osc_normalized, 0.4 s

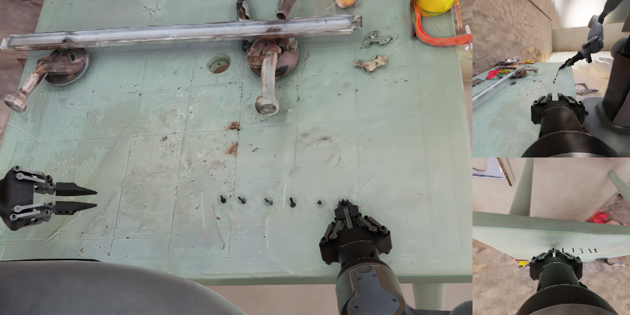R 400 -114 14, 84 17 -52, -18 98 4, 8. L 392 254 92, 18 -85 -49, -98 -17 -6, 19. Camera -18 -192 852, 51 24 -83, 7 -97 -24

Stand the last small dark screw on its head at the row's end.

[-0.016, -0.006, -0.028, 0.000, 0.000, 0.000, 0.94, 0.000, 0.000, 0.000, 0.000, 0.000, 0.000, 0.62]
